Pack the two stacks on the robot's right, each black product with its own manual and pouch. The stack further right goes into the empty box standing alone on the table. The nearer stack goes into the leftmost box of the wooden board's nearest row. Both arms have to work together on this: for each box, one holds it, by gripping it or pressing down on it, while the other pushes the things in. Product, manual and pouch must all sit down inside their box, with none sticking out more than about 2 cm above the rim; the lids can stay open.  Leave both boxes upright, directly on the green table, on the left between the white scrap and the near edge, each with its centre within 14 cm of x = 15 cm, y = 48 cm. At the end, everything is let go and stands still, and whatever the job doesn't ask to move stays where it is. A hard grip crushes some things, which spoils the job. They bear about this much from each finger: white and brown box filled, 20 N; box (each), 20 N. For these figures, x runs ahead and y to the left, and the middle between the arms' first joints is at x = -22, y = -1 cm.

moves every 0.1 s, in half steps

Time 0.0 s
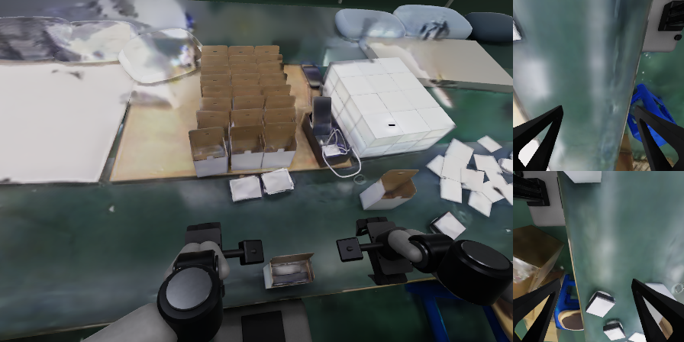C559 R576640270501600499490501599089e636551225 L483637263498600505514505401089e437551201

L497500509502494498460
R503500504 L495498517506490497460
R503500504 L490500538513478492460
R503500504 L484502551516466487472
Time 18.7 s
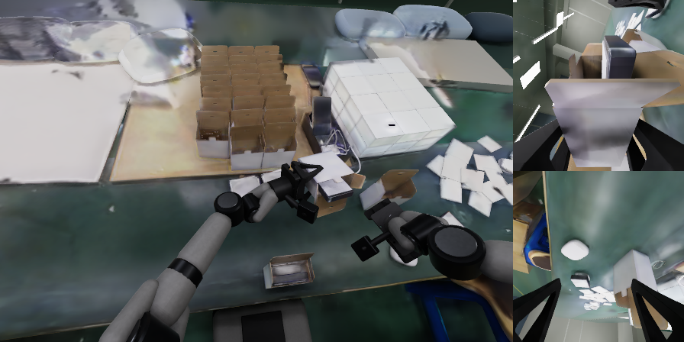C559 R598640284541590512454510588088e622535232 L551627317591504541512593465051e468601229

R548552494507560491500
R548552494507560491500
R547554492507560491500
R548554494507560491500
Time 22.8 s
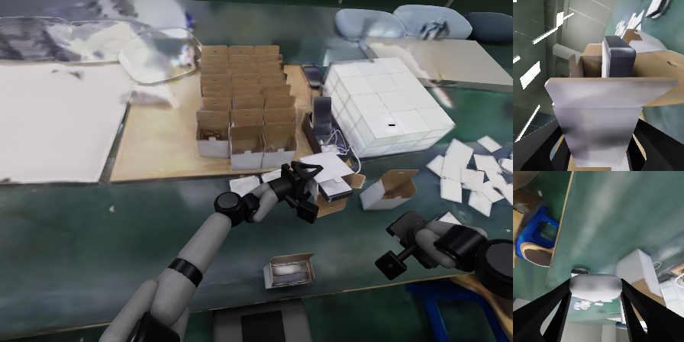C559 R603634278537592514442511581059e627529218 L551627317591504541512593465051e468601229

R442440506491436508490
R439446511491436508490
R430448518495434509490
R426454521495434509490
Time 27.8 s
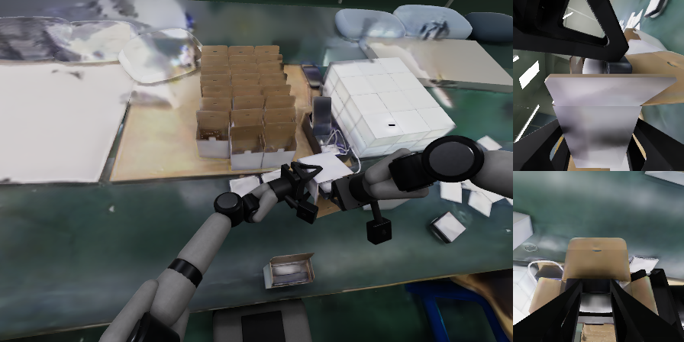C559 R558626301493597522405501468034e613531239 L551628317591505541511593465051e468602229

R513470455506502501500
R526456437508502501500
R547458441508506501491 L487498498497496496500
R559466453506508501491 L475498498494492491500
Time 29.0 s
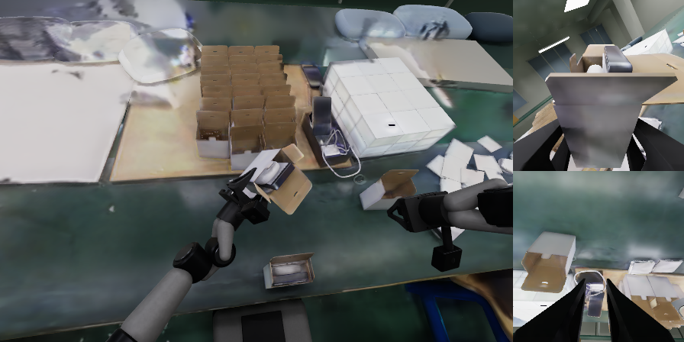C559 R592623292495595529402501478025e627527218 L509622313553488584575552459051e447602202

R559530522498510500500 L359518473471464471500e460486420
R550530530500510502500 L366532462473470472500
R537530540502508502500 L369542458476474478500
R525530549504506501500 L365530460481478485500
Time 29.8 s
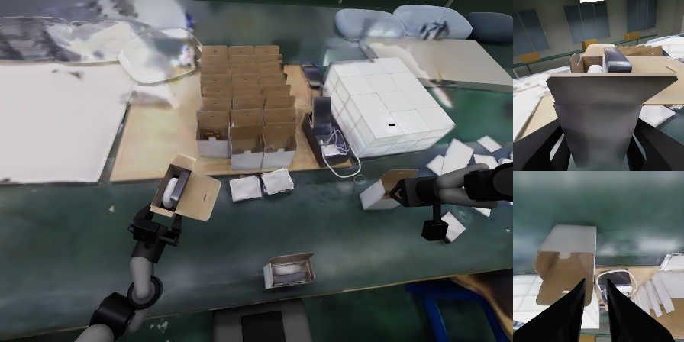C559 R605635310497594533401501489025e625536230 L455633298521499598596516479051e434588183

R505526540502504502500 L368542454489492498500
R503522528 L371532459493494497500
R498510514 L373534457491492495500
R498504502e506508499 L374536455491492493500
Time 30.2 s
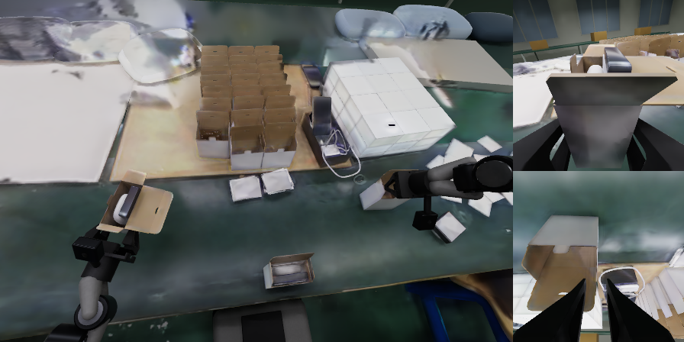C559 R605638316497594534400500490025e623539235 L429640289514503599598510485051e433584182

R499502496e509504494 L376536454491494495500
R505502491 L373534457491492495500
R509504490 L375530459493492493500
R507504493 L379532460493492493500
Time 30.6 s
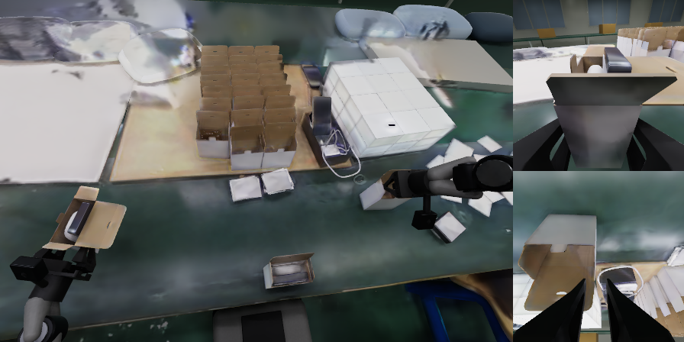C559 R605638316496594534401500490025e623540235 L403647280509508599600504491051e434587181

R504500497 L401534466493492493500
L424534470495494493500
L453530484
L467524496500498498500
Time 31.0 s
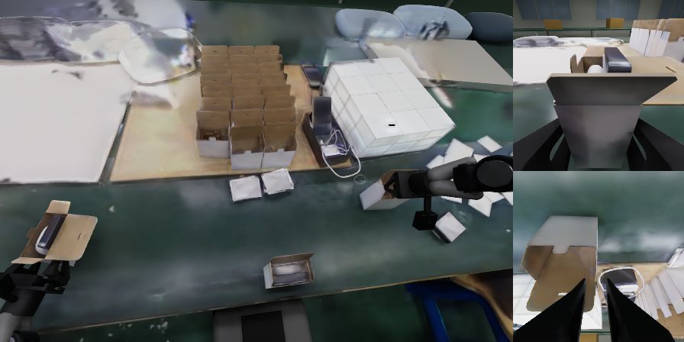C559 R605638316497594534400500490025e623540235 L389655274504512599600500496051e438596182

L486532502
L495536505
L499532504
L501526506
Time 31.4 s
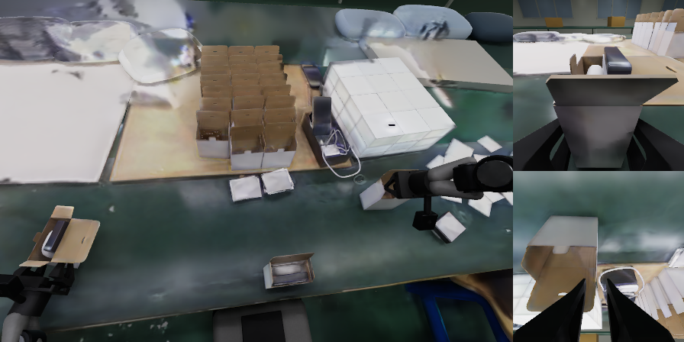C559 R605638316497594534400500490025e623540235 L387662274504511599600500496051e442604186

L499512506
L503508504
L504506499
L504506497
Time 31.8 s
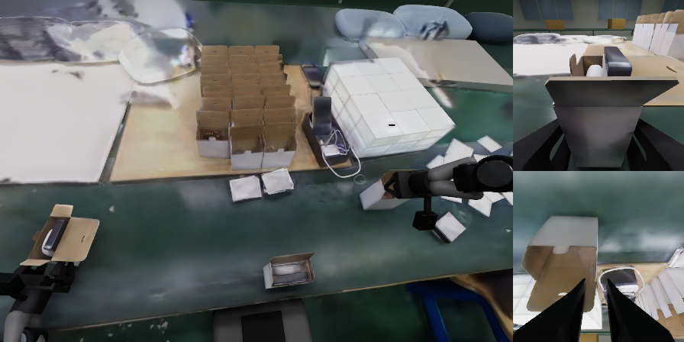C559 R605638316497594534400500490025e623540235 L387662275504510599600500496051e444606189

L501506496
L502506498
L502506498
L504504497
L502504498
L502504500
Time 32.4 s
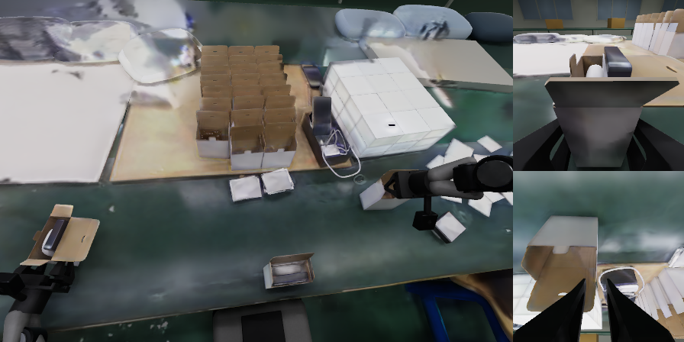C559 R605638316497594534400500490025e623540235 L387662275504511599600500496051e444605189

hold
L502504500
hold
hold
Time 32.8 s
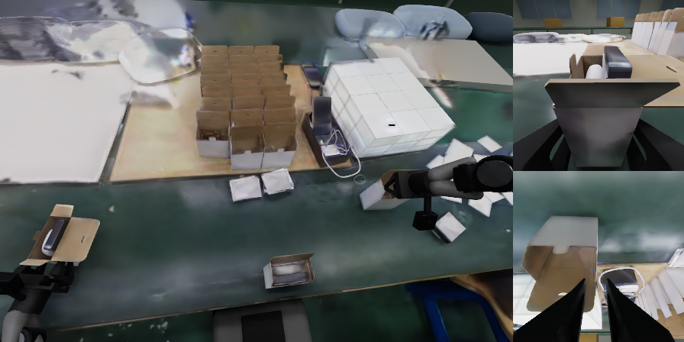C559 R605638316497594534400500490025e623540235 L387662275505511599600500495051e444605189

hold
hold
R499514504
R499526508
R498548514
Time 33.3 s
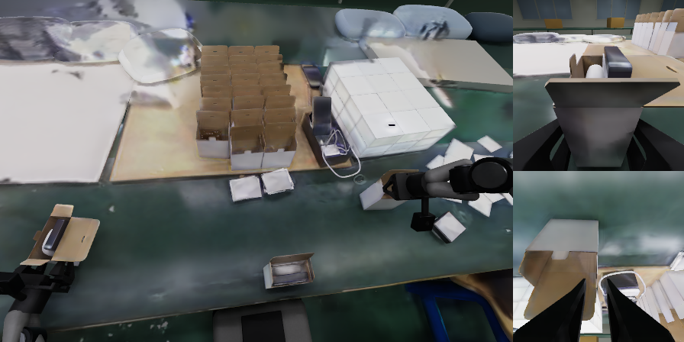C559 R606640316497595533400500490025e623541236 L387662275504511599600500496051e444605189

R496558521502500502500
R492564522
R491564520
R491550518 L502500500500500500526
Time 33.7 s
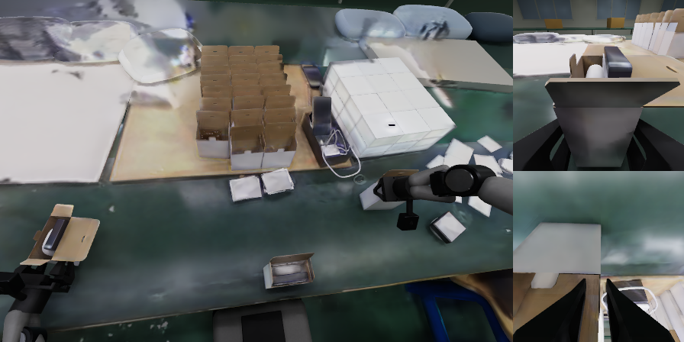C559 R606653319498594533400501491025e620550241 L387662275505511599600500495056e444605189

R491538516 L502500500500500500526
R492518514503500504479 L495492485500500502515
R493506509503500504479 L493484473
R495498507502500502491 L487478437
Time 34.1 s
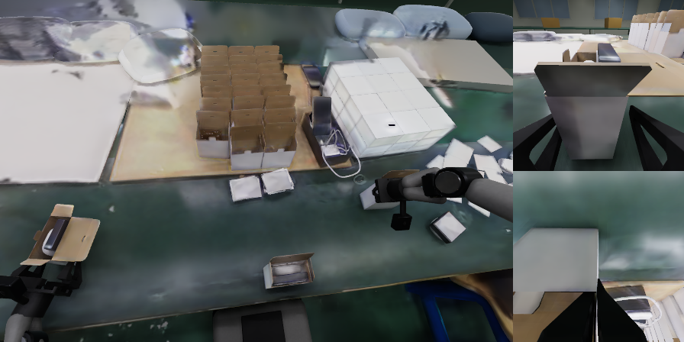C559 R606657320498595533400501491002e619553243 L389662272506510599600498494076e442603185

R495498507 L483468412
R495498507 L520472413497502505500
R495498507 L557476429497504507500
R499486504 L600478467499510508500
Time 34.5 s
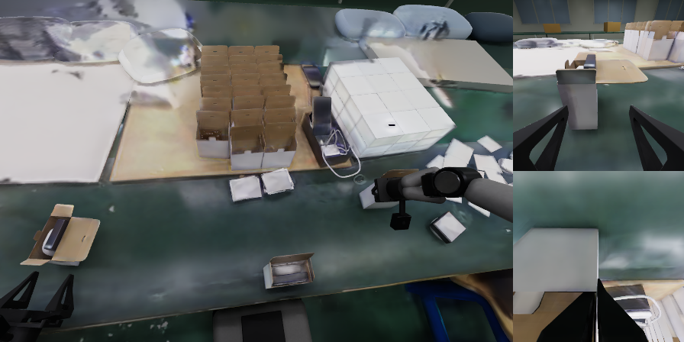C559 R605657321498594533400501491002e619553243 L396655258507509599600501493076e435590174

R498472502 L620486491499514508500
R498442502500510502500 L632480512501516508500
R498418502498520502500 L628468523504516510500
R498428502494540503500 L622460536506518511500
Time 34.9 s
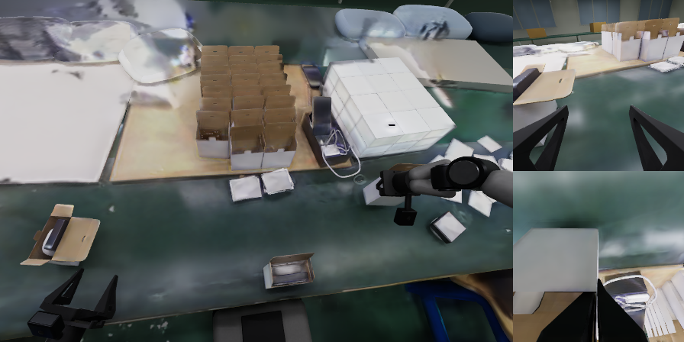C559 R604646322499594533400498503002e620548241 L423652260518508598598507482076e432580179

R496448501490556504500 L619456542506520511500
R489462496489560506500 L611450556506520513500
R487466498491560506500 L605446567506522513500
R490462502493562505500 L601434578511524514500e497480507
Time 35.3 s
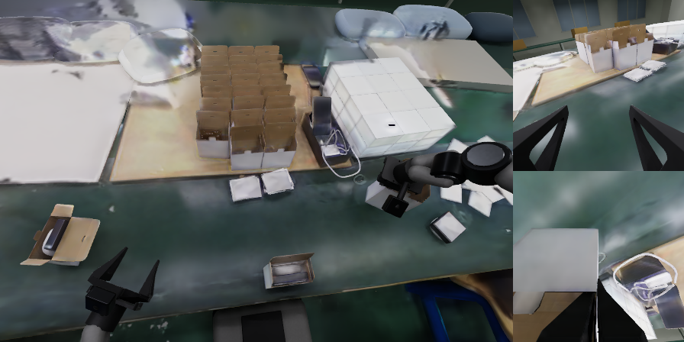C559 R602639321508597524411496545002e621544239 L447644270533509594593517466076e431574184

R490460502491562506500 L602436576511524514500e500492498
R488462500491562508500 L605430579514522510500
R488464500493562507500 L606430575512522510500
R487464498493562509500 L610440564510522510500
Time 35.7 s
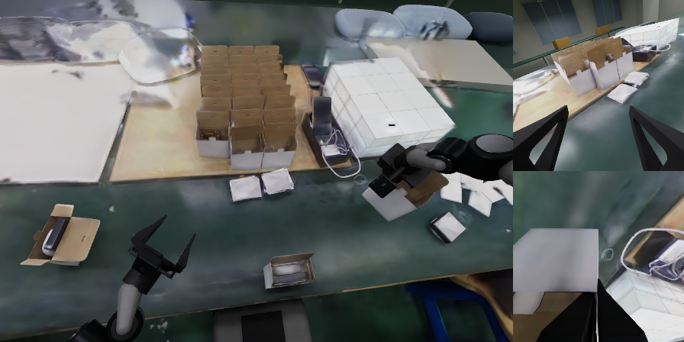C559 R600633321511598514441495580002e621541238 L469633285547507588584528453076e431577183

R486462498493560509500 L617444557510522509500
R484462499494560511500 L621448552509520507500
R482462499496560513500 L622444550509518507500
R477464498498560513500 L626444545509518507500e529568526
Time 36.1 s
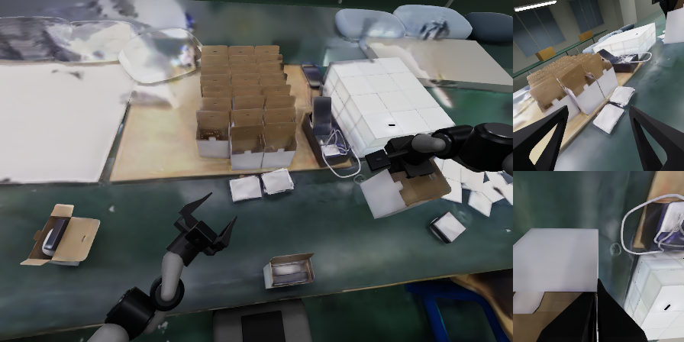C559 R598626321508599507484495598002e620539239 L493626294559509580574535442076e436591182

R479464497498560514500 L630446538509518507500e533560541
R477464498501560516500 L630446536511516506500
R480464499502560514500 L631446532511516504500
R480464501504558513500 L634454524509516503500
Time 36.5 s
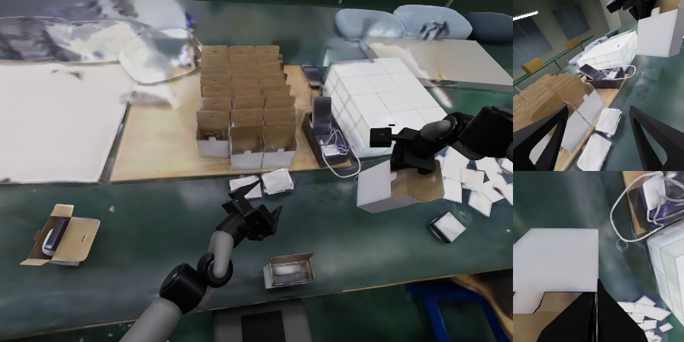C559 R595619321500600505529495595002e619538240 L521620300568510573564541435076e444604191

R478464502505558515500e503508508 L634454522509514505500e547534571
R480466501505560515500e506516509 L632456524509514505500e550524581
R483476497503560516500 L626458527509512507500
R490486491500554512500 L612462525507510505500
